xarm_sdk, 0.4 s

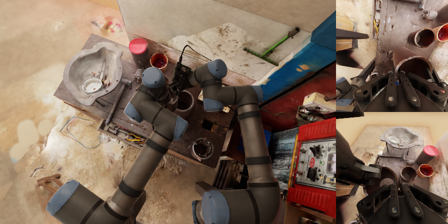R 652 -81 365, 18 57 -80, 94 -34 -3, 10. L 562 -48 358, -4 -13 -99, 94 -34 0, 9. Camera 291 -17 1248, 26 -4 -97, -15 -99 0
right.set_servo_cartesian([652.3, -81.4, 364.7, -177.6, -36.7, 68.4])
right.set_gripper_position(97)
left.set_servo_cartesian([561.8, -47.9, 357.6, 179.9, 7.8, 70.0])
left.set_gripper_position(91)

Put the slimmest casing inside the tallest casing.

right.set_servo_cartesian([657.2, -104.9, 368.5, -177.9, -37.1, 68.7])
right.set_gripper_position(2)
left.set_servo_cartesian([566.1, -75.1, 358.6, 179.8, 8.0, 69.9])
left.set_gripper_position(0)
